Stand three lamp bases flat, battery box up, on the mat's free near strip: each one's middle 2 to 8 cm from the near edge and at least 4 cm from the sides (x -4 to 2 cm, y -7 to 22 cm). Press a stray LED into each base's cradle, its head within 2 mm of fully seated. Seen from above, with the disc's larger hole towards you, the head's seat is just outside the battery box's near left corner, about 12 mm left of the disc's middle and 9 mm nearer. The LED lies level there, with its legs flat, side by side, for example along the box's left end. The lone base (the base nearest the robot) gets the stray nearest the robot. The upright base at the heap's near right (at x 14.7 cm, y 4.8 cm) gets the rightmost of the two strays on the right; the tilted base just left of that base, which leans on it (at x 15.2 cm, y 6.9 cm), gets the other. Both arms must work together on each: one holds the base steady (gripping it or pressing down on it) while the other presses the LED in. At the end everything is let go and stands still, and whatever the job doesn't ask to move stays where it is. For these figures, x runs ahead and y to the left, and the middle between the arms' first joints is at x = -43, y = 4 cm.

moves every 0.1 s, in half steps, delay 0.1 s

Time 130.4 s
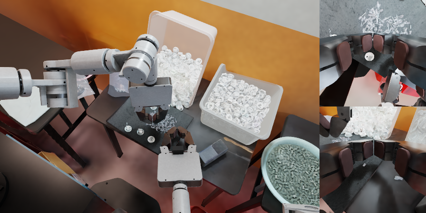C557 R520716358511531595599493491012e589665241 L492718369500600499600500504012e415637373

R466502484522522502500
R477524490510510502500
R494520497
R496516499e495502507
R500510500e503496509
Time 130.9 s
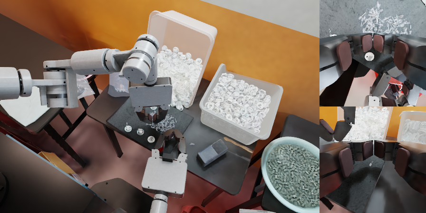C557 R515719356520520596598496480012e572681241 L492718369500600499600500504012e415637373

R498508500
hold
hold
hold
hold
R498504502500500500522
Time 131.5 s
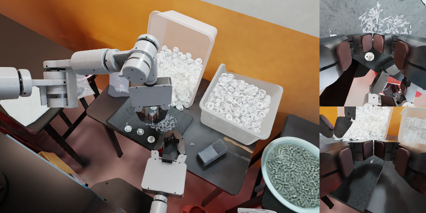C557 R515720356520520596598496480012e572681242 L492718369500600499600500504012e415637373

R500508502500500502522
R500514500500500502505
R500520500
R500520502
R500516500
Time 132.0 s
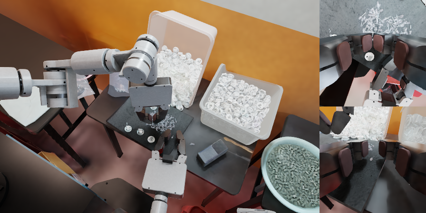C557 R516723356521520596598496480033e571681241 L492718369500600499600500504012e415637373

R500512500
R500510500
R500508500
R498506500
R498504500
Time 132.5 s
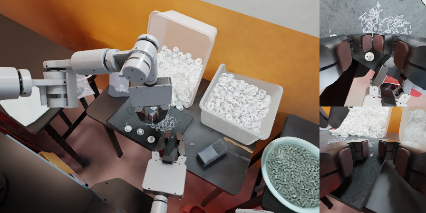C557 R516726356521520596598496480032e571682241 L492718369500600499600500504012e415637373

R500504500
R502504500
R500502500
hold
hold
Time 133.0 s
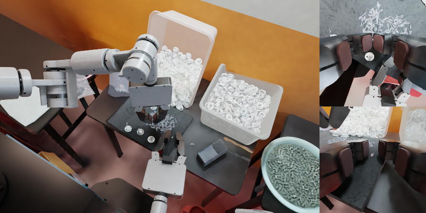C557 R515726356521520596598497480032e571682241 L492718369500600499600500504012e415637373

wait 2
R499500496
R499498494
R497498493
R497498491
R499500496
R500502500
R500502500
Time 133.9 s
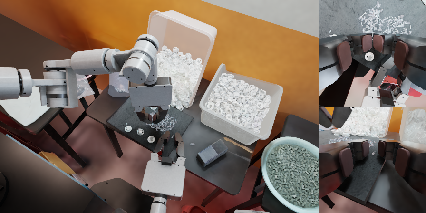C557 R515726355520520596598497480032e570682241 L492718369500600499600500504012e415637373

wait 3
R500500498500500500492
R500500498500500500492
hold
R502498500
R500498500500500500495
R500500500500500500495
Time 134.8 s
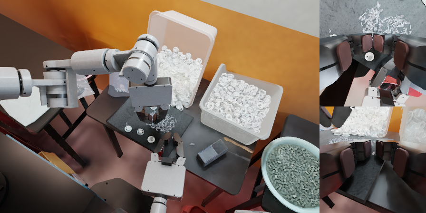C557 R515726355520520596598497480018e570682240 L492718369500600499600500504012e415637373

hold
hold
R500498500
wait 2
R500498500
hold
R500496500
hold
R500496500
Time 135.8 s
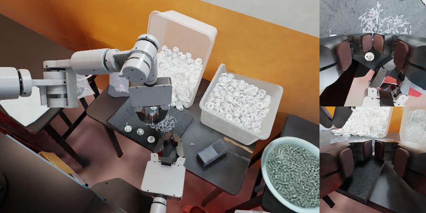C557 R514725355520520596598497480017e571682240 L492718369500600499600500504012e415637373

R500494500
R500494500
R500490500
R500484500
R500482500
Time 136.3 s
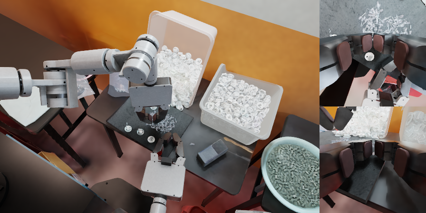C557 R514723354520520596598497480017e571682240 L492718369500600499600500504012e415637373

R500482500
R500490500
hold
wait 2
R494488501502496500500
R486478501502492502500
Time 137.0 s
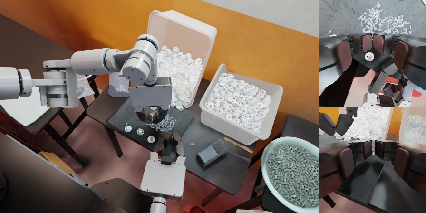C557 R514720354519520596598497481017e571681241 L492718369500600499600500504012e415637373

R471478503501492504500
R454480506501492504500
R446486507502492502500
R442490506502492502500
R442496506501492504500
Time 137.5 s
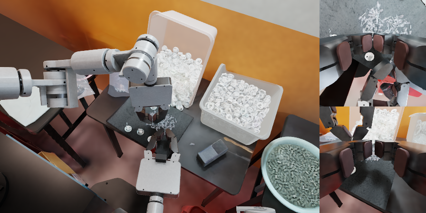C557 R503715356511519598599500488017e571681244 L492718369500600499600500504012e415637373

R442498506501492504500e480504523
R450502505500492502500e486500522
R457508504501492504500
R473510503502494502500
R484514501
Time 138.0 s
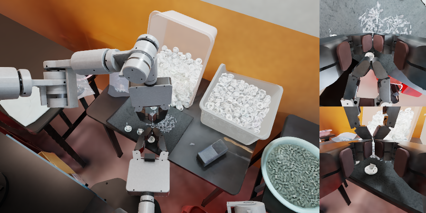C557 R491717357504519598600503496017e567682247 L492718369500600499600500504012e415637373

R494514501
R498514502
R500512500
R500508500
hold
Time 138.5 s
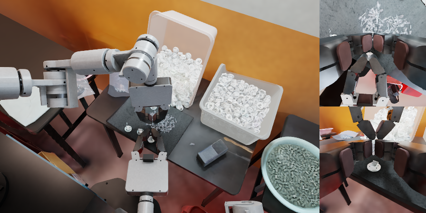C557 R490720358504519598600502496017e566683247 L492718369500600499600500504012e415637373

hold
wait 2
R499502496
R499506494
R499508496
R498508500
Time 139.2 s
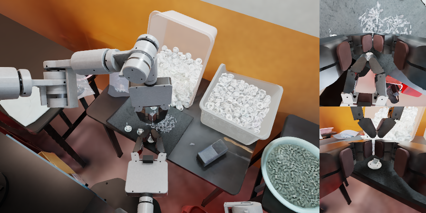C557 R490721357503519598600502496017e565683247 L492718369500600499600500504012e415637373

R500508500
R500506500
R500504500
R500504500
R500502500500500500509
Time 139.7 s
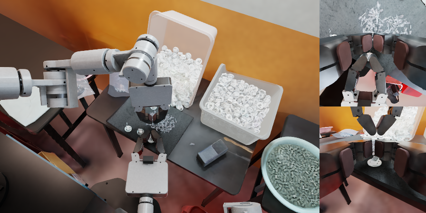C557 R490723357504519598600502496017e565683247 L492718369500600499600500504012e415637373

R500500500500500500509
hold
hold
R500494500
R500486500
R500482498
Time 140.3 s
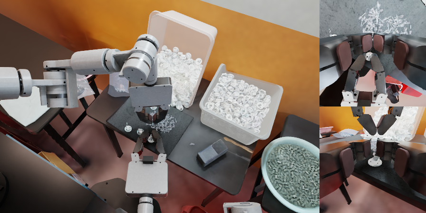C557 R489722356503519598600503497024e565683246 L492718369500600499600500504012e415637373

R501482496
R506492487500500500488
R514500476500500500488
R514506476
R512510478
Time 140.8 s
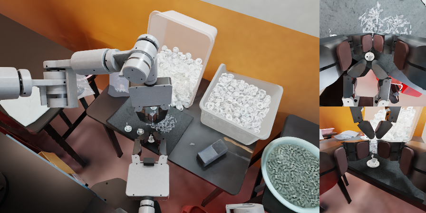C557 R491720353503518598600503496012e567683245 L492718369500600499600500504012e415637373

R506514487
R501518496
R500514500
R502510500
R500508500
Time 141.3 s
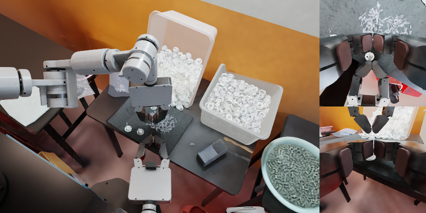C557 R493723351504518598600502496012e568683244 L492718369500600499600500504012e415637373

R500506500
R500504500
R500506500
hold
hold
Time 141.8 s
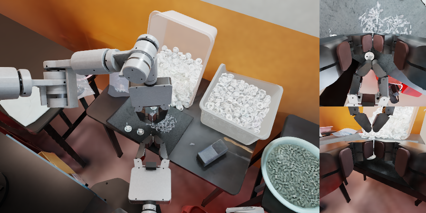C557 R493723351504518598600503496012e568683243 L492718369500600499600500504012e415638373

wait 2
L500502488500498500500
L498502477
L497506469500496500500
L498510463500494500500
L498518463500494500500
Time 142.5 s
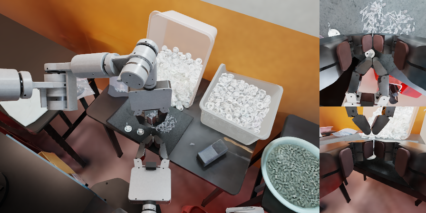C557 R493723351504518598600503496012e567683243 L491720364500600500600500508012e415640371

L500522467500494500500
L499520482
L499516494
L498512498
L498508498
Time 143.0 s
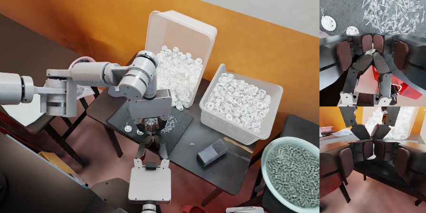C557 R493723351503518598600503496012e567683243 L491724359500600500599500510012e416644369

L500506500
L500504500
hold
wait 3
L500506502
L500510500
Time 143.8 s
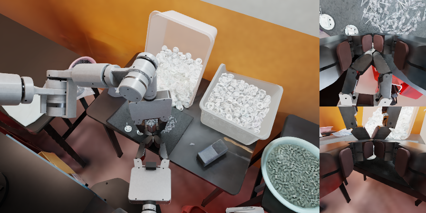C557 R492723351503518598600503496012e567683243 L492725359500600500599500510012e415644369

L500512502
L500510502
L500508502
L500508502
L500506502
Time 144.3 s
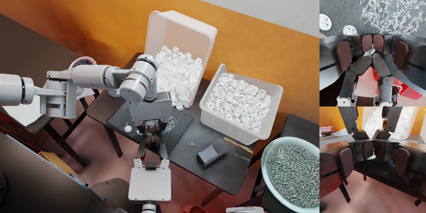C557 R492723351503518598600503496012e567683243 L492727359500600500599500510012e415645369

L499504504
L499502504
L499502504
Le501508492
L500500502e501508492
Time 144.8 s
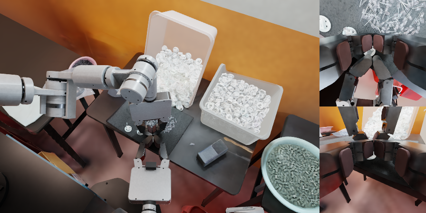C557 R492723351503518598600503496012e567683243 L491729361500600500599500510012e415646369

L500488502
L499474506
L499466518
L497462528
L496468536
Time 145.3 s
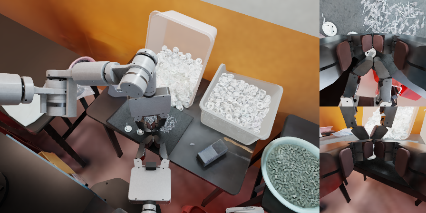C557 R492723351503518598600503496012e567683243 L491722364500600500599500510012e415644370

L495476542
L496486532
L498492522
L498496510
Le497492508
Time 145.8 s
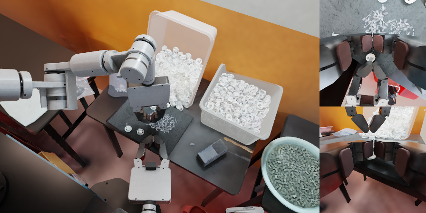C557 R492723351503518598600503496012e567683243 L490719371500600500599500510012e414640373

Le497492508
hold
hold
hold
R501480496 L497488504
R499460492 L492476509
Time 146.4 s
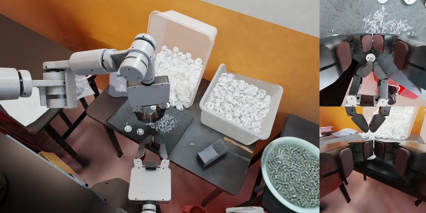C557 R492723351503519598600503496012e568683243 L490718371500600500600500510012e414638374

R499452473500500502540 L490466512500500500540
R498450455500500502540 L489458514500500500540
R498462443500500500540 L489456516500500500540
R497474435500500500540 L489456516500500500540
R497484437498500500528 L489462514500500500529
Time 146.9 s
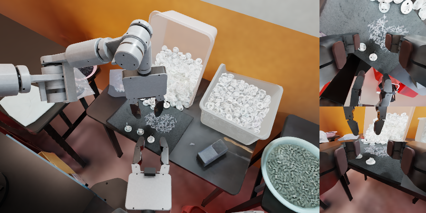C557 R492711339503518598600503496090e569684240 L486707375499600500599501510088e413634377

R498492443498500500512 L492466513500500500513
R497496459e495506491 L494474509
R497498471e496504499 L495482505
R497498485 L497492504e492490511
Le494494509
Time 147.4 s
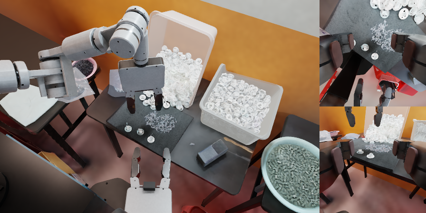C557 R492710329503519598600503496101e568686236 L485701376499600499599501510100e413630378

hold
hold
hold
hold
hold
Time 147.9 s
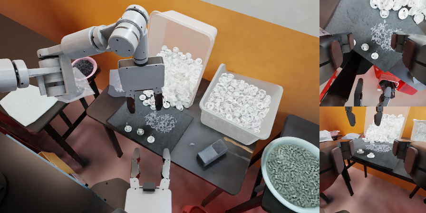C557 R492710329503519598600503496101e568686236 L485701377499600499599501510100e413630379

hold
hold
hold
hold
hold
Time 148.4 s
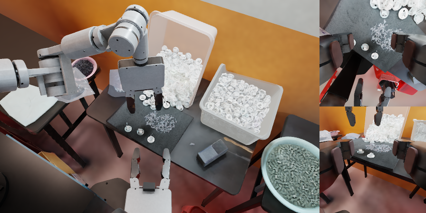C557 R492710329504519598600503496101e568686236 L485701377499600499599501510100e413630379

hold
hold
hold
hold
hold
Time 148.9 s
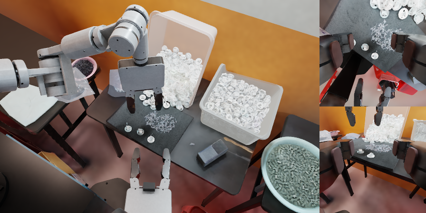C557 R492710329504519598600503496101e568686236 L485701377499600499599501510100e413630379

done
